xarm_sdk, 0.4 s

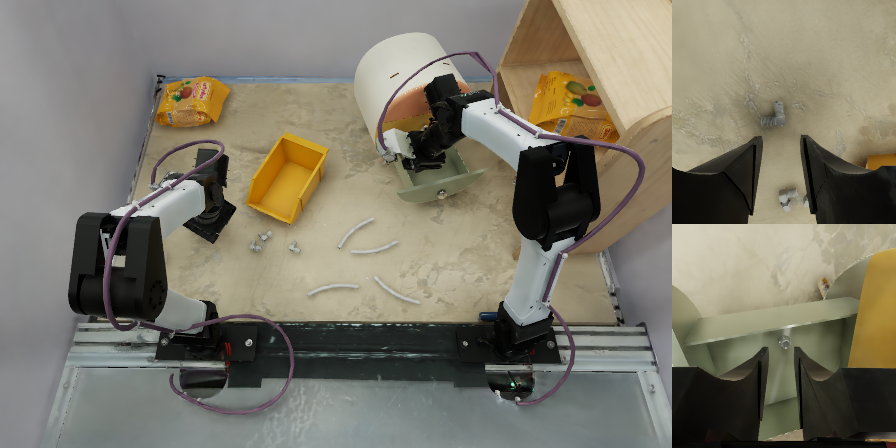R 402 -140 81, 13 45 -88, 94 23 25, 25. L 259 321 30, 25 37 -89, 89 -45 7, 40. Camera -168 31 879, 46 1 -89, 1 -100 -1
right.set_servo_cartesian([401.9, -140.5, 80.8, 164.2, -23.3, 109.9])
right.set_gripper_position(238)
left.set_servo_cartesian([259.3, 321.2, 30.3, 175.8, -26.2, 64.9])
left.set_gripper_position(386)

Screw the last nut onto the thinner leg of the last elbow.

right.set_servo_cartesian([401.8, -140.5, 80.7, 164.3, -23.3, 109.8])
left.set_servo_cartesian([262.2, 328.7, 36.5, 177.6, -29.7, 66.0])
left.set_gripper_position(391)
